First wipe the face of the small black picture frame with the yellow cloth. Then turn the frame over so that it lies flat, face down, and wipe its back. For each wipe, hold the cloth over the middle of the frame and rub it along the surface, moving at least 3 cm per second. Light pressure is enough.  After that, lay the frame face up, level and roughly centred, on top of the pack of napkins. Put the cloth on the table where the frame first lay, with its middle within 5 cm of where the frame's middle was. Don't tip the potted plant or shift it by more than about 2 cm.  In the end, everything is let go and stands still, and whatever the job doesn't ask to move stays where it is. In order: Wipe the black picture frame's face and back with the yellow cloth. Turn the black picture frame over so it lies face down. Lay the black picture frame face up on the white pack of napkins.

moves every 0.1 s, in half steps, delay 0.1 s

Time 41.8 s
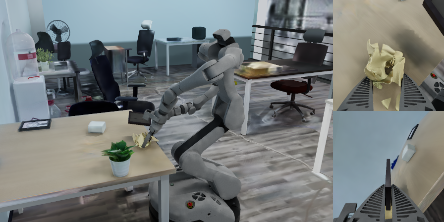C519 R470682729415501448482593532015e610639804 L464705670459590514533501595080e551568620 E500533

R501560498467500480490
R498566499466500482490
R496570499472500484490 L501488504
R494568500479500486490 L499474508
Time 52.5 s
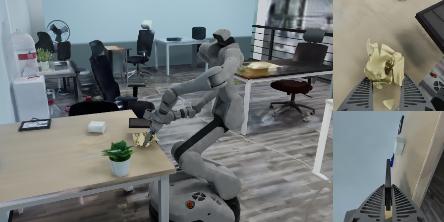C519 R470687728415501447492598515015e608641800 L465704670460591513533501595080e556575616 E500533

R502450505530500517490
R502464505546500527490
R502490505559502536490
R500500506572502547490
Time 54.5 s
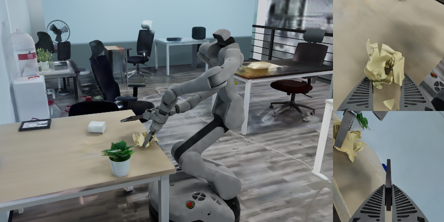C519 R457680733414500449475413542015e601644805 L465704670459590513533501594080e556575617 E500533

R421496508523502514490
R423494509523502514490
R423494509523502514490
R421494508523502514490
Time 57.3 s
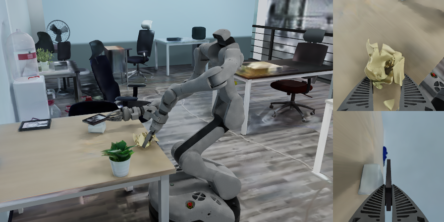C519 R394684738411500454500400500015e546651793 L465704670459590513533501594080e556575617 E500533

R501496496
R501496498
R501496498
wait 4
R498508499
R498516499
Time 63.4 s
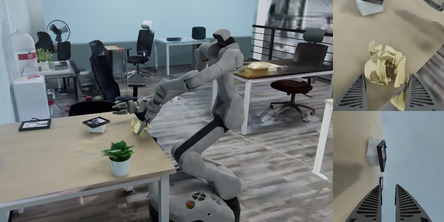C519 R400683773411499454500400501037e552648813 L454705719459590513533501595118e532585645 E500533

L505492498
L508482494
L516460491e505466480
L521442488e509456474
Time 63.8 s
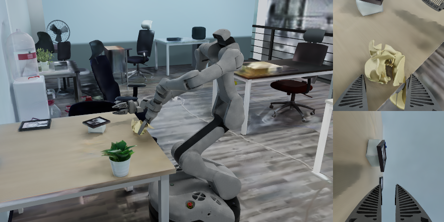C519 R400683773411499454500400501037e552648813 L456703719460590514533500594118e532584643 E500533

L520428486
L522426485
L520440486
L520446486
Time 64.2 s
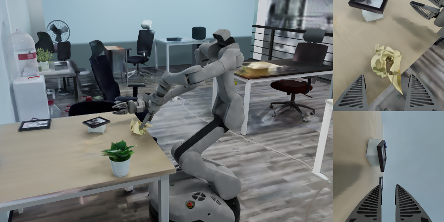C519 R400683773411499454500400501037e552648813 L461690718459590514533500595118e534576638 E500533

L519446488e510446484
L517450489e508440490
L507452492
L506462494
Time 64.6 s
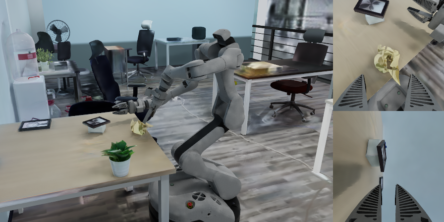C519 R400683773411499454500400501037e552648813 L465681716460591514533500594118e536568635 E500533

L505478493
L504482495e503458503
L508482496e502450507
L500472500
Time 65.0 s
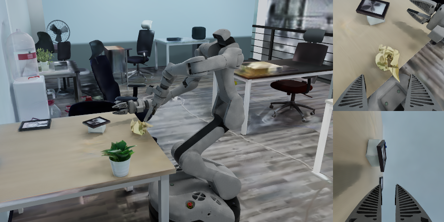C519 R400683773411499454500400501037e552648813 L467678715460591513533501595118e537563634 E500533

L502480501
L505488498
L506488496e504462508
L506486496e502454511
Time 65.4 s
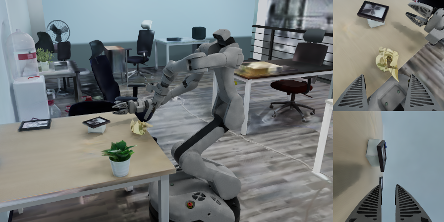C519 R400683773411499454500400501037e552648813 L468675715460591513533501595118e538558635 E500533

L497480501
L499488502
hold
hold
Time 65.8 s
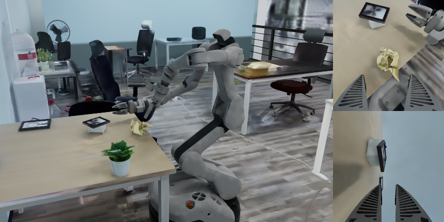C519 R400683773411499454500400501037e552648813 L467673714459590513533501595118e538553636 E500533

hold
hold
hold
hold
hold
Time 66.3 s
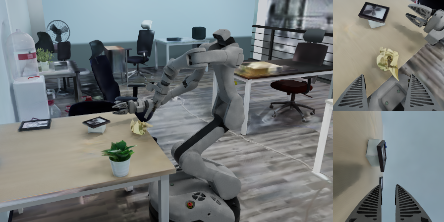C519 R400683773411499454500400501037e552648813 L468673714459590513533501595118e538553636 E500533

hold
hold
hold
hold
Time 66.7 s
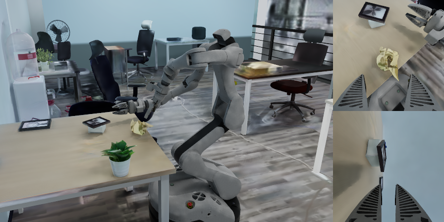C519 R400683773411499454500400501037e552648813 L468673714459590513533501595118e538553636 E500533

hold
hold
hold
hold
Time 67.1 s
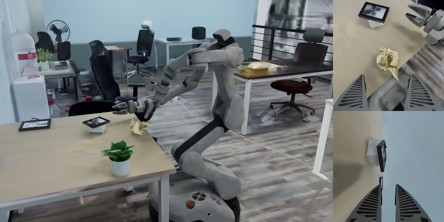C519 R400683773411499454500400501037e552648813 L468673714459590513533501594118e538553636 E500533

hold
hold
hold
hold
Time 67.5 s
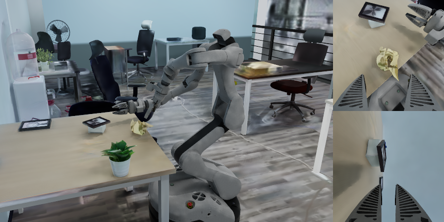C519 R400683773411499454500400501037e552648813 L468673714459590513533501594118e538553636 E500533

done
